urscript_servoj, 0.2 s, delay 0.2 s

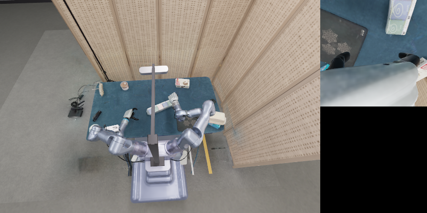R joints 53 -76 35 -123 -2 76 -105, 435 -185 201, 10 -24 -96, 92 39 0, 93, tips -1 75 137, -8 154 143, -18 87 88, -34 86 78, -51 86 70. L joints -28 -88 -6 -90 63 62 -5, 377 186 72, 11 -77 -62, 99 14 1, 99, tips -8 73 136, 0 158 140, 15 85 91, 30 85 78, 46 87 67. Camera -184 -21 1300, 46 -2 -89, -5 -100 0
servoj([0.9280, -1.3322, 0.6176, -2.1403, -0.0420, 1.3322, -1.8389]) # right
rq_move(17) # right
set_thumb([-0.001, 0.075, 0.137]) # right
set_index([-0.008, 0.154, 0.143]) # right
set_middle([-0.018, 0.087, 0.088]) # right
set_ring([-0.034, 0.086, 0.078]) # right
set_little([-0.051, 0.086, 0.070]) # right
servoj([-0.4834, -1.5428, -0.1092, -1.5770, 1.1073, 1.0787, -0.0915]) # left
rq_move(0) # left
set_thumb([-0.008, 0.073, 0.136]) # left
set_index([0.000, 0.158, 0.140]) # left
set_middle([0.015, 0.085, 0.091]) # left
set_ring([0.030, 0.085, 0.078]) # left
set_little([0.046, 0.087, 0.067]) # left

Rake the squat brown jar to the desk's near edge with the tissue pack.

servoj([0.9138, -1.3082, 0.6234, -2.1560, -0.0379, 1.3161, -1.8357]) # right
rq_move(1) # right
set_thumb([0.000, 0.076, 0.136]) # right
servoj([-0.4980, -1.5656, -0.1136, -1.5658, 1.0954, 1.0683, -0.0869]) # left
